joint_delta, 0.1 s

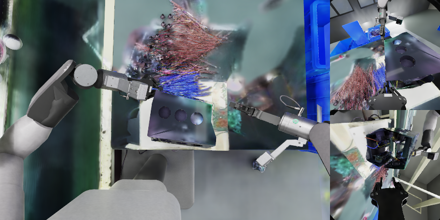R joints 38 102 -78 -100 -61 -41 -40, 310 -314 179, 37 78 -51, 10 51 86, 36. L joints -38 32 54 -97 -7 17 -61, 370 -60 146, -5 -76 -65, -95 24 -21, 3. Camera 255 -118 848, 6 6 -100, 1 -100 -6

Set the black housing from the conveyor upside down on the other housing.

R500500500500500500500501 L491506524508486490519497
